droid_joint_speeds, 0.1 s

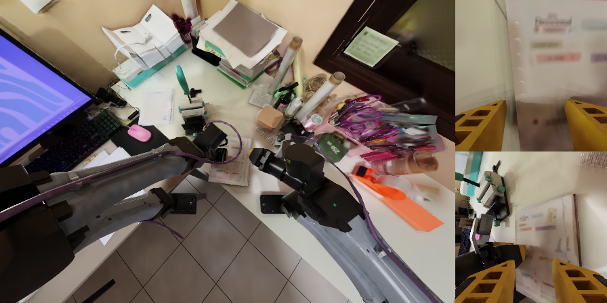R joints 30 25 18 -31 -8 55, 177 -100 119, 60 51 -62, -10 -71 -69, 32. L joints -43 81 35 -25 -2 -35, 201 51 26, 26 -20 -94, -16 -97 16, 55. Camera 51 -2 561, 29 0 -96, 0 -100 0

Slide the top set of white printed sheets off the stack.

[0.00, 0.00, 0.00, 0.00, 0.00, 0.00, 0.67, 0.00, 0.05, -0.08, 0.17, 0.00, -0.01, 0.41]
